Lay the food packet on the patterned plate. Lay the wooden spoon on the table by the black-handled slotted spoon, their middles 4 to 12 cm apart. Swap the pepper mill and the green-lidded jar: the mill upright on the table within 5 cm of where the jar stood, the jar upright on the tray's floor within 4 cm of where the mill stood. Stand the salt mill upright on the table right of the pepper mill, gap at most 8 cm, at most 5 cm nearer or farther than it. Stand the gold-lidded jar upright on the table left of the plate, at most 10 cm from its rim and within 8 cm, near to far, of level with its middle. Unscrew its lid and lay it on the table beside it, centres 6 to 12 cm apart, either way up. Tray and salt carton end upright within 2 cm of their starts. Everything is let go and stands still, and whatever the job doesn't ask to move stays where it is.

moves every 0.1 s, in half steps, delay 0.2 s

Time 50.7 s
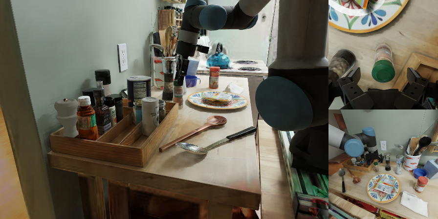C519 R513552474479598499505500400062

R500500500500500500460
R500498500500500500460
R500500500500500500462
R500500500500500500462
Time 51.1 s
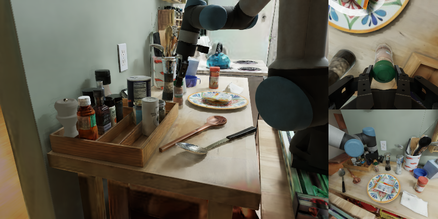C519 R513552474479598499505500400038

R484488506500500500462
R438462512500498500490
R380426517500494500490
R332398508500492500490
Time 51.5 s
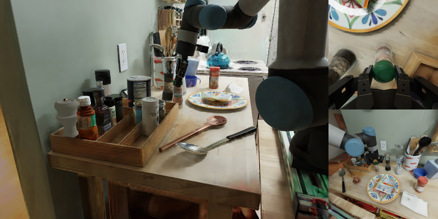C519 R510550474479598499505500400038

R318388491500492500490
R335398476500492500490
R385428475
R444466485
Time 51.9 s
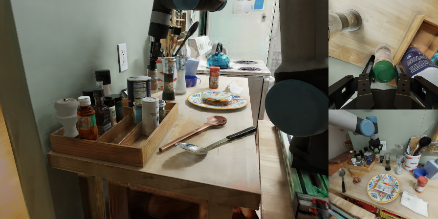C519 R477529474480598498510500401038

R484492496
hold
hold
hold
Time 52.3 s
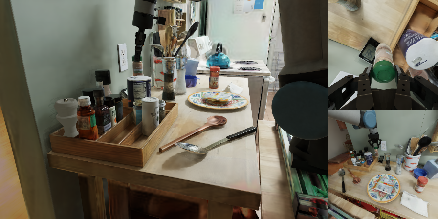C519 R472527472480598498511500401038

hold
R465518469500496500490
R402556410500490500490
R379572381500488500490
R422548420500492500490
R479516473
hold
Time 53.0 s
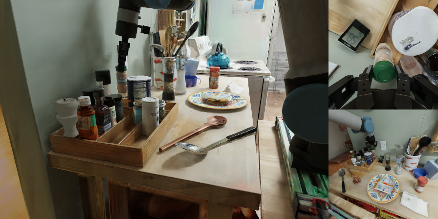C519 R456536457480598497517500401038

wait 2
R500528496
R496574490
R496594488
R498562490
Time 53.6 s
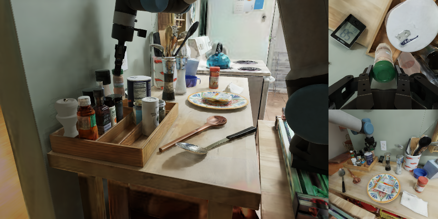C519 R456541456480598497517500401038

R500520496
hold
hold
hold
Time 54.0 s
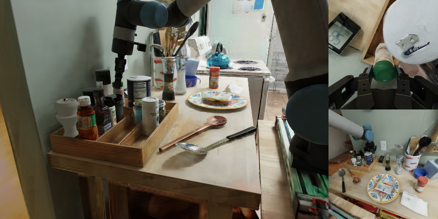C519 R456549455480598497517500401038

R502500498500500500526
R502500498500500500526
R500494500500500500526
R500486500500500502520
R500488500500500502508
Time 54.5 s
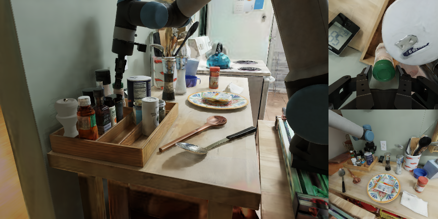C519 R456549455480598496517500401060

R500492500
R500496502
R500496504
R500496502
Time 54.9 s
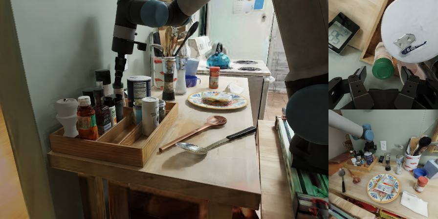C519 R456547455479598496517500401064

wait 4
R508478500500508498500
R524434497498526494500
R540394491496542492500
R538402491496540494500
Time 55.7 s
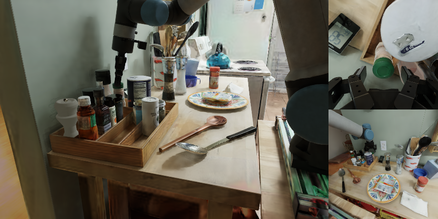C519 R457543454480598497511499401064

R520446495500522496500
R506484500500506498500
hold
hold
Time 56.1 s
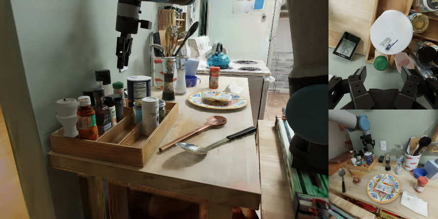C519 R462531453483599499494498400064

hold
hold
R500502496500504500500
R506502484498512498500
R517504466496524496500
